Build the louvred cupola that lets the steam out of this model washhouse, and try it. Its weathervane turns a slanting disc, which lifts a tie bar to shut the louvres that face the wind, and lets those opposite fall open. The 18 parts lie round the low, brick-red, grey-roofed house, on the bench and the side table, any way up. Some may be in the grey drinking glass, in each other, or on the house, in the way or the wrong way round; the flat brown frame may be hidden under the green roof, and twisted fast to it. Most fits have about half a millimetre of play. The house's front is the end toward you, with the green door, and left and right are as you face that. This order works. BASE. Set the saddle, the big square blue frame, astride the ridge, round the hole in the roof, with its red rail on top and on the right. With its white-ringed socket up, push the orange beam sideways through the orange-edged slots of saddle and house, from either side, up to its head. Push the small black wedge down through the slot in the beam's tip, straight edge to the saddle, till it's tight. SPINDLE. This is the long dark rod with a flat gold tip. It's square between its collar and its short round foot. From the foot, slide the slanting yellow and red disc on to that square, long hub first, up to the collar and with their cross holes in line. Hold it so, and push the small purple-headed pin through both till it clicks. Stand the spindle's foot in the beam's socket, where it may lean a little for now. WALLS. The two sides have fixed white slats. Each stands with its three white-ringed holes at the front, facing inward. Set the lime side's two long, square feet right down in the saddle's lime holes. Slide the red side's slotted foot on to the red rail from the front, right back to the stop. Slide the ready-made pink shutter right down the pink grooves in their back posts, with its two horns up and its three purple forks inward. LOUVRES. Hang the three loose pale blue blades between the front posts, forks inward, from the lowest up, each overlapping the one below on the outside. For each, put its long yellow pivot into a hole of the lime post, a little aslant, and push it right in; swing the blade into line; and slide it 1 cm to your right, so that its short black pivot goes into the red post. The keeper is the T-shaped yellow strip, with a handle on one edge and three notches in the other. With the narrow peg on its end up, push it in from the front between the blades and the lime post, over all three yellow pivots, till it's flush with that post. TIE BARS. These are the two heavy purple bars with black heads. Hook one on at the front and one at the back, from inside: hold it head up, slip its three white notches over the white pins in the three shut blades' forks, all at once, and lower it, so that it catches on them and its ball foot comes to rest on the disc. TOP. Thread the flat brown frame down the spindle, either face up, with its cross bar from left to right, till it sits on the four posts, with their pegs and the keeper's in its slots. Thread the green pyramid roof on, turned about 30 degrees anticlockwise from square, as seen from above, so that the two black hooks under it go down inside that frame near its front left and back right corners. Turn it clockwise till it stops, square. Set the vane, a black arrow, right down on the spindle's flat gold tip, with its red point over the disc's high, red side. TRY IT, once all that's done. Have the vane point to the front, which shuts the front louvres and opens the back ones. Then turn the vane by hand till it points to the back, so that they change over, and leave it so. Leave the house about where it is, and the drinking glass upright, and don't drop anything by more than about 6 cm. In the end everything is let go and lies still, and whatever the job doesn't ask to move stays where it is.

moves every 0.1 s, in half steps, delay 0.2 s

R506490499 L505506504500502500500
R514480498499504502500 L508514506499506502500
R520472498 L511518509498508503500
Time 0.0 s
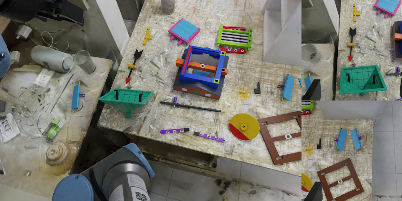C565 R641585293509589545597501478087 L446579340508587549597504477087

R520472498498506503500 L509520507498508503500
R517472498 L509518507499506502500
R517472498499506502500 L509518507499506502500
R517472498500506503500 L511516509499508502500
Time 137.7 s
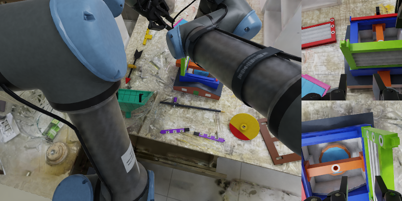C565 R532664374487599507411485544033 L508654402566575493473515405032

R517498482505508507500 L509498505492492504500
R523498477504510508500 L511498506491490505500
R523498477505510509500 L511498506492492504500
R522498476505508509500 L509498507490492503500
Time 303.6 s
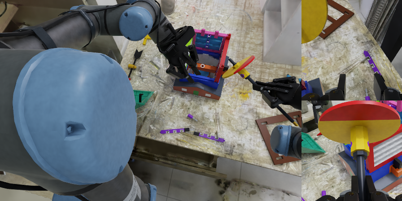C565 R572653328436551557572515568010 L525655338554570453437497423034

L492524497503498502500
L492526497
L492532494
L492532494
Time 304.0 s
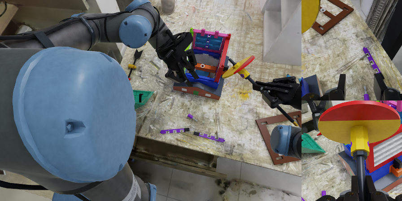C565 R572653328436551557572515568010 L524660337554571455437498422034

L492534494502498501500
L491534495
L492534494
L492526497
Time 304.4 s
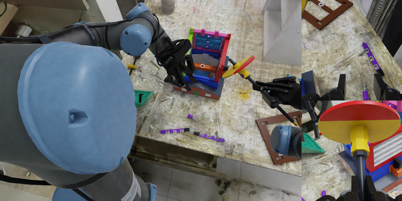C565 R572653328436551557572515568010 L523666336554572456438498422034

L494526495502500501500
L492528497
L494534495
L494534495502498501500
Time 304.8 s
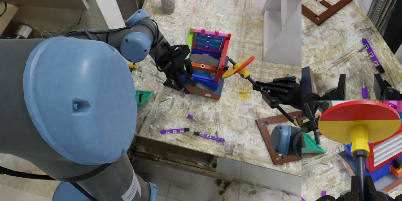C565 R572653328436551557572515568010 L522670335554572457438499421034

L494534495
L494534495
L494534495
L494526495
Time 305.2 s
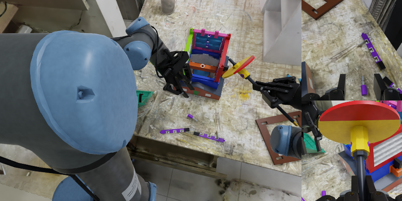C565 R572653328436551557572515568010 L521676334554573458439499421034

L495526496502500501500
L495528496
L495534496
L494534495
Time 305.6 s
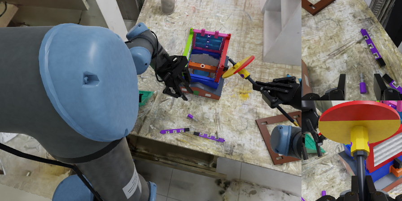C565 R572653328436551557572515568010 L520681334553573458439500421034

L494534495502500501500
L494534495
L495534496
L497528498
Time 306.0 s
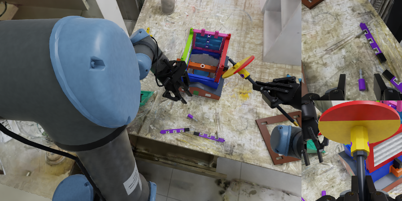C565 R572653328436551557572515568010 L520687333553574459439500421034

L495528496502498501500
L495530496
L495534496
L495532496
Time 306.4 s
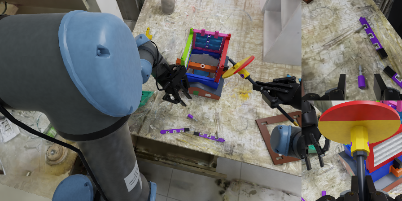C565 R572653328436551557572515568010 L519692332553575460439500421034

L495528496
L495526496
L496524499
L496522499
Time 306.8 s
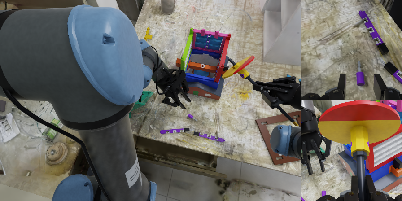C565 R572653328436551557572515568010 L519697331553575460439500420034

L497520498502500501500
L497516498
L497514498
L498514499
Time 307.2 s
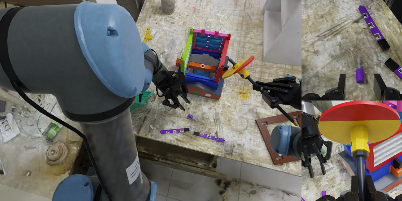C565 R572653328436551557572515568010 L518701331553575460439501420034

L498514499
L497514498
L497512498
L497512498
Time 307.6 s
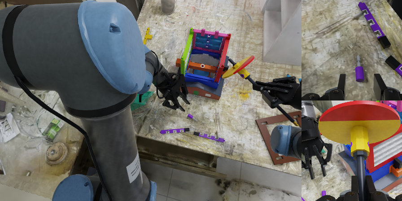C565 R572653328436551557572515568010 L518703331553575460439501420034

L497510500
L498510499
L497508500
L498508499
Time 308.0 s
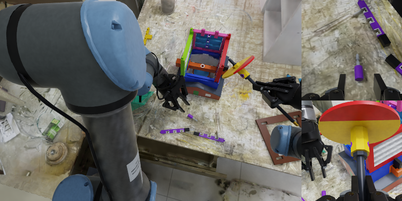C565 R572653328436551557572515568010 L518704330553575460439501420034

L498508499
L498508499500498503500
L497508500
L498506499
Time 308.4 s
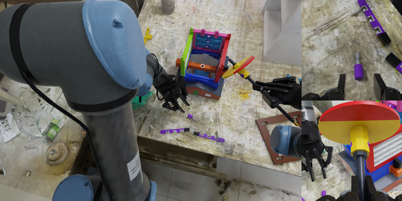C565 R572653328436551557572515568010 L518706330553575461440501420034

L498506499
L498506499
L498508499
L498508499
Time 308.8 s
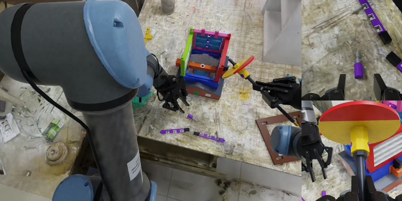C565 R572653328436551557572515568010 L518706330552576461440500420034

L498508499
L498506499
L498504499
hold
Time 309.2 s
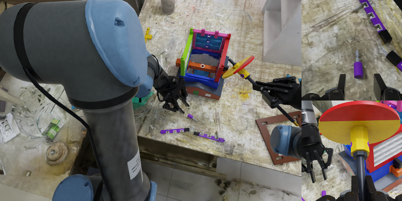C565 R572653328436551557572515568010 L518707330552576461440500420034

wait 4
L504506498500500497500
L508512493498500496500
L512516492497500495500
L512516492
L513514493498498496500
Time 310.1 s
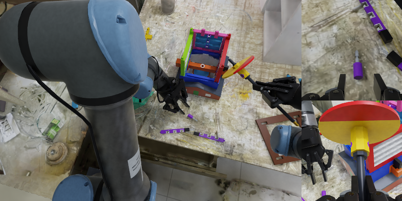C565 R572653328436551557572515568010 L519709329554574460440500420034

L512512494498498496500
L511512493
L507508495497500498500
L508506496
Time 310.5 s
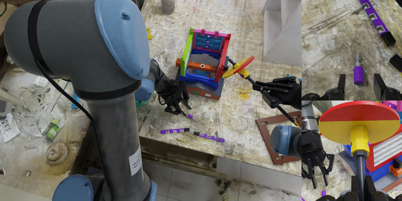C565 R572653328436551557572515568010 L520712328556573459441500419034

L508506496498500496500
L508508496
L507508495
L505506497498500499500
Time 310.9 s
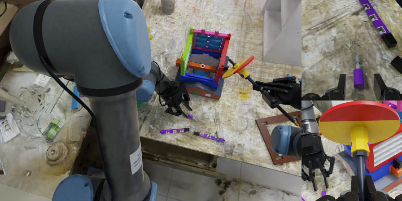C565 R572653328436551557572515568010 L522713327557571459441501419034

L507506495
L507506498497500498500
L505504497
L504504498
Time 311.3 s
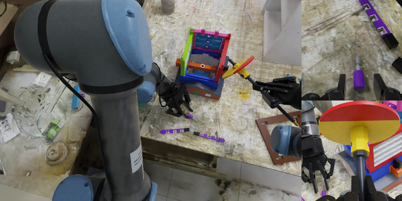C565 R572653328436551557572515568010 L522715326557570458441500419034

L504504498
L505504497500498497500
L505502497
L504502498
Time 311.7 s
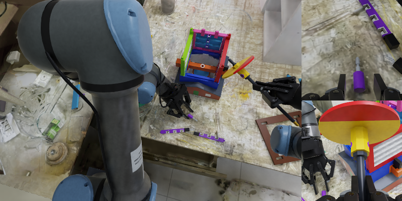C565 R572653328436551557572515568010 L523716326558570458441500419034

L503504500
L504504498
L506504499498500499500
L505504497
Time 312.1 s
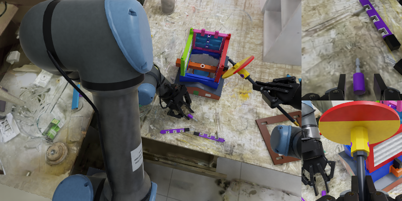C565 R572653328436551557572515568010 L523716326559569458441501419034

L504504498
L504502498
hold
L503500500498500499488
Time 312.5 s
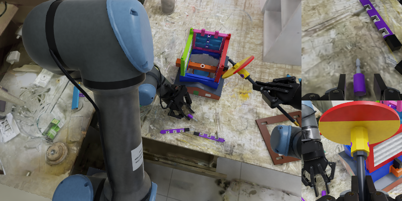C565 R572653328436551557572515568010 L524717325559569458441500419034

L503498500498500499488
L502498501500500500466
L502498501500500500476
L500500500500500500478
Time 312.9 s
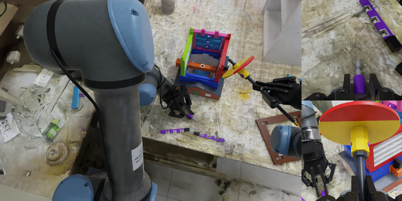C565 R572653328436551557572515568010 L524717325559568457441500419022

L500500500500500500487
L500500500500500500487
L500500500500500500487
hold
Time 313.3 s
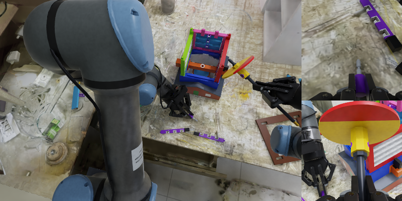C565 R572653328436551557572515568010 L524717325559568457441500419013

hold
hold
L500488500
L500478500
L500462500
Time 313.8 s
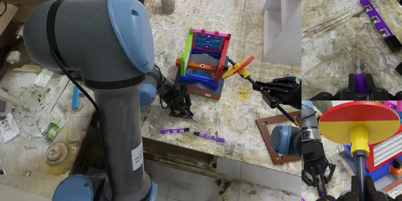C565 R572653328436551557572515568010 L524717325559568457441500419013

L500456500
L506448499503494500490
L508448499507488501490
L518440499513476500490
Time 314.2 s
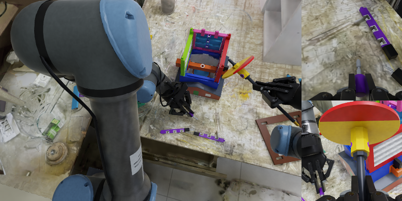C565 R572653328436551557572515568010 L524709325560568458442501419013

L526436500517470501490
L532432498517464501490
L532432498519462502490
L531432497520462501490
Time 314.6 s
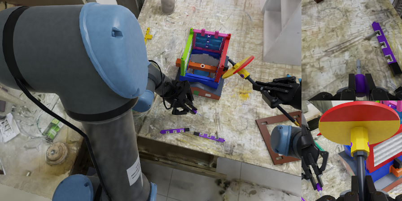C565 R572653328436551557572515568010 L528698325565572476457509410013

L531432497520462501490
L530432498520462501490
L530432498520462501490
L530432498520462501490
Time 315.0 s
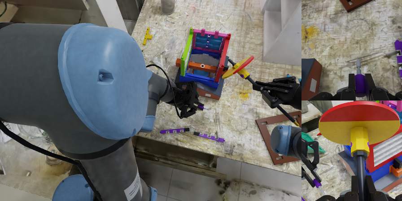C565 R572653328436551557572515568010 L534685325567574502480520404013

L531432497520462501490
L531430497520462501490
L531430497520462501490
L530432498518462499490
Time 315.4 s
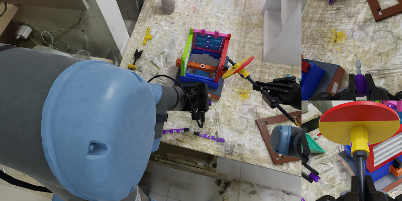C565 R572653328436551557572515568010 L540673324563572528503533406013

L530432498520462501490
L528430500520462501490
L530428498520462501490
L530428498521462499490
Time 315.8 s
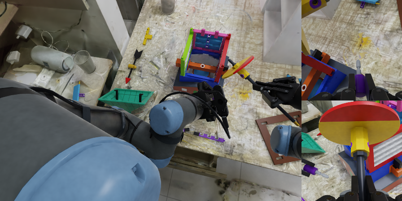C565 R572653328436551557572515568010 L545660324553568551525545414013

L529430495520462501490
L528440500518466499490
L526450503516470500490
L518474507510482500490
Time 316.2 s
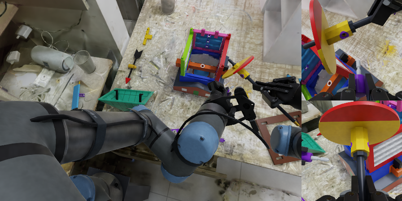C565 R572653328436551557572515568010 L550647323538560570544555429013

L511492506504492501490
L505504509
L507504508
L507502508
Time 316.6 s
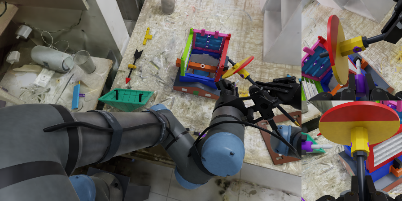C565 R572653328436551557572515568010 L553644325533556576550558435013

L505502507
L503502505
L503502505
L503502505
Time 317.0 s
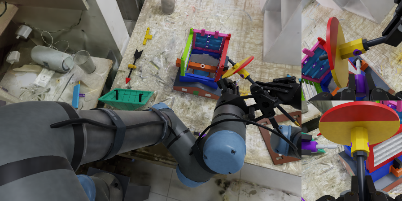C565 R572653328436551557572515568010 L554644326533556576550558435013

L503502505
L502504504
L503504505
L503504505
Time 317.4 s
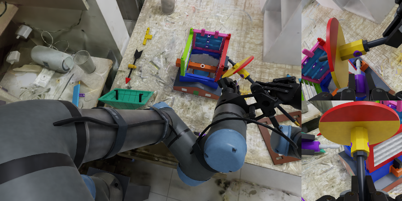C565 R572653328436551557572515568010 L554645326533556576550558435013

L502502507
L503502505
L502502507
L503504505
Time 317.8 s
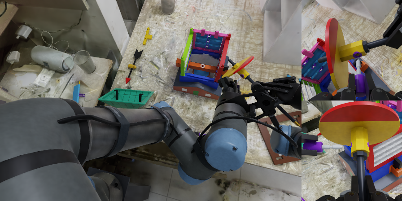C565 R572653328436551557572515568010 L554645327533556576550558435013

L502502504
hold
hold
hold
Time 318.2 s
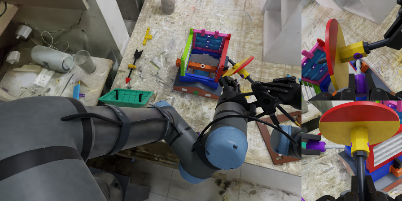C565 R572653328436551557572515568010 L555645328533556576550558435013

hold
L502502501496498499490
L503504502493496499490
L502504504491496498490
L500502503494498498490
L502500501
L503500502
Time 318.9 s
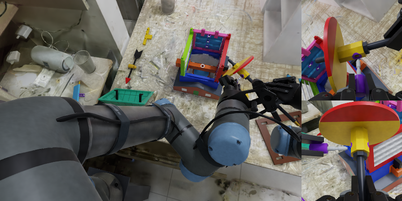C565 R572653328436551557572515568010 L555646328532560574551555434013

L505498504
L505500504
L503502502
L503504502
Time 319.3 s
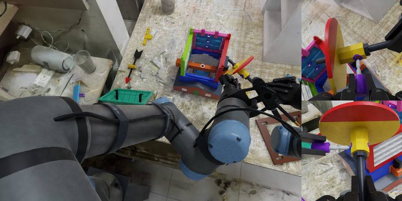C565 R572653328436551557572515568010 L556646329532560574552554434013

L503502502
L505500504
L505500504
L505502504
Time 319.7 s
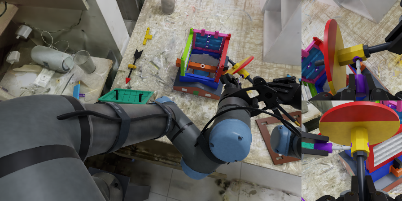C565 R572653328436551557572515568010 L557646329532560574552554434013

L503502505
L503504505
L505504504
L503502502
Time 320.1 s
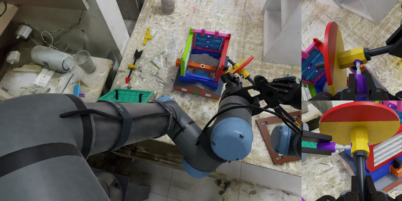C565 R572653328436551557572515568010 L557646330532560574552554434013

L503502502
L503502502
L505502504
L505500504
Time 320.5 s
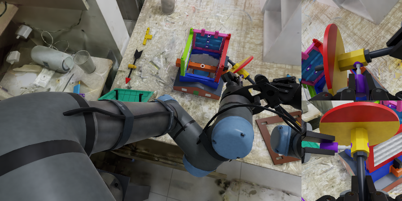C565 R572653328436551557572515568010 L558647331532560574552554434013

L505502504
L505502504
L505502504
L503502502
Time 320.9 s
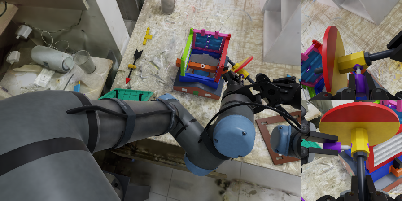C565 R572653328436551557572515568010 L559647332532560574552554434013

L503502502
L505502504
L505502504
L505502504
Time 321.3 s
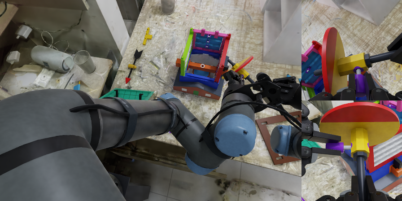C565 R572653328436551557572515568010 L559647332532560574552554434013

L503502502
L505502504
L505502504
L505502504
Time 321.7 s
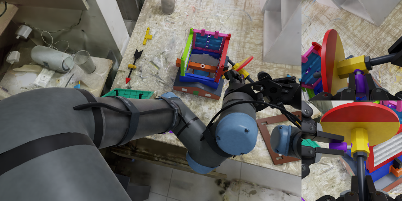C565 R572653328436551557572515568010 L560647333532560574552554434013

L503500502
L503500502
L503500502
L503502502
